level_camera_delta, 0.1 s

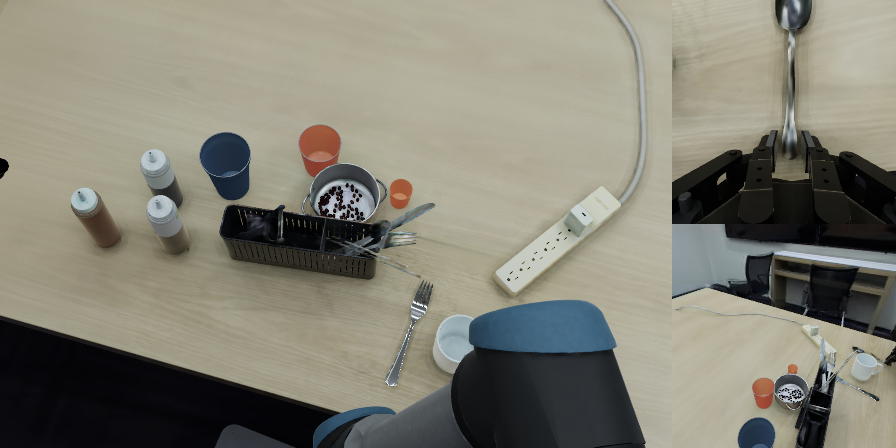R 300 1331 225, 9 97 20, 91 0 -42, 22. Camera 1360, 0 92 40, 100 0 0

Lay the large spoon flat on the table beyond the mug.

R501487501500500500512
